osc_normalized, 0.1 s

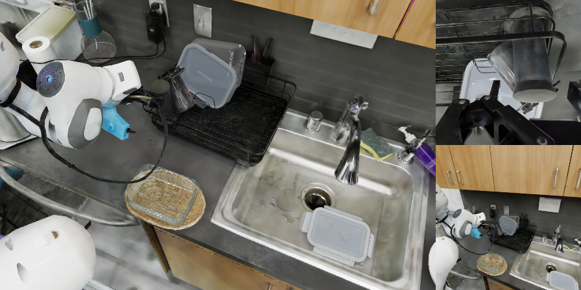R 579 147 315, 67 -14 -73, 20 98 0, 78. Camera 28 -276 1016, 54 22 -82, 37 -93 0

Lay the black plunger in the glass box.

[0.026, -0.001, -0.033, 0.000, 0.000, 0.000, -0.76]
